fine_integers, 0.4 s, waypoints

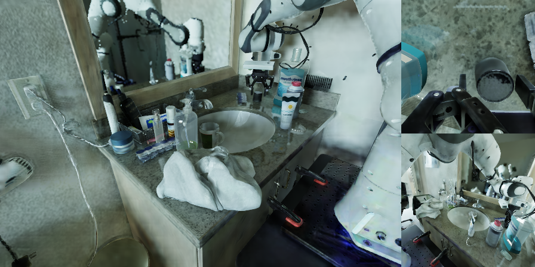R 561 -409 37, -4 -1 -100, 96 26 -4, 63. Camera 65 528 396, 61 -62 -50, -72 -69 -2
56051,-40896,3685,-18913,-24813,523,6261

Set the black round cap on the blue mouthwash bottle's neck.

56376,-40749,3183,-18865,-25111,-89,6245
